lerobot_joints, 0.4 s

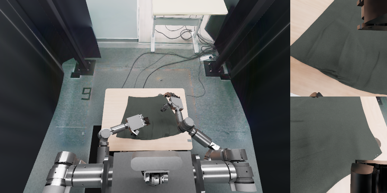R joints -90 88 -142 99 114 54 90, 499 -169 164, -1 53 -85, -82 48 32, 124, tips -60 -28 152, -102 -169 146, -78 -190 142, -6 -90 64. L joints -72 -101 -87 112 -54 -69 -95, 301 72 180, -20 19 -96, 75 -60 -27, 123, tips -62 50 146, -92 188 127, -70 214 122, -11 105 33. Camera 32 44 1332, 42 -3 -91, -2 -100 2
{"right_j1.pos": -89.7, "right_j2.pos": 88.1, "right_j3.pos": -142.2, "right_j4.pos": 98.6, "right_j5.pos": 114.4, "right_j6.pos": 54.3, "right_j7.pos": 89.7, "right_grip.pos": 100, "right_thumb_x.pos": -60.5, "right_thumb_y.pos": -28.3, "right_thumb_z.pos": 151.9, "right_index_x.pos": -102.4, "right_index_y.pos": -169.0, "right_index_z.pos": 146.2, "right_middle_x.pos": -78.2, "right_middle_y.pos": -189.6, "right_middle_z.pos": 142.3, "right_ring_x.pos": -5.5, "right_ring_y.pos": -89.9, "right_ring_z.pos": 63.8, "left_j1.pos": -71.6, "left_j2.pos": -100.7, "left_j3.pos": -86.7, "left_j4.pos": 112.5, "left_j5.pos": -54.1, "left_j6.pos": -69.0, "left_j7.pos": -94.7, "left_grip.pos": 95, "left_thumb_x.pos": -61.7, "left_thumb_y.pos": 49.6, "left_thumb_z.pos": 146.1, "left_index_x.pos": -92.4, "left_index_y.pos": 188.3, "left_index_z.pos": 127.1, "left_middle_x.pos": -70.4, "left_middle_y.pos": 213.7, "left_middle_z.pos": 121.8, "left_ring_x.pos": -11.0, "left_ring_y.pos": 104.9, "left_ring_z.pos": 32.6}

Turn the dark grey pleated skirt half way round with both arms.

{"right_j1.pos": -85.5, "right_j2.pos": 86.8, "right_j3.pos": -142.9, "right_j4.pos": 94.9, "right_j5.pos": 122.2, "right_j6.pos": 50.4, "right_j7.pos": 87.3, "right_grip.pos": 100, "right_thumb_x.pos": -60.4, "right_thumb_y.pos": -28.4, "right_thumb_z.pos": 151.8, "right_index_x.pos": -102.9, "right_index_y.pos": -169.7, "right_index_z.pos": 146.0, "right_middle_x.pos": -78.6, "right_middle_y.pos": -190.2, "right_middle_z.pos": 142.1, "right_ring_x.pos": -5.5, "right_ring_y.pos": -89.9, "right_ring_z.pos": 63.8, "left_j1.pos": -70.2, "left_j2.pos": -105.4, "left_j3.pos": -85.1, "left_j4.pos": 108.8, "left_j5.pos": -49.2, "left_j6.pos": -64.7, "left_j7.pos": -96.8, "left_grip.pos": 96, "left_thumb_x.pos": -61.3, "left_thumb_y.pos": 49.5, "left_thumb_z.pos": 146.0, "left_index_x.pos": -92.6, "left_index_y.pos": 188.5, "left_index_z.pos": 127.0, "left_middle_x.pos": -70.6, "left_middle_y.pos": 214.2, "left_middle_z.pos": 121.6, "left_ring_x.pos": -11.1, "left_ring_y.pos": 104.9, "left_ring_z.pos": 32.3}
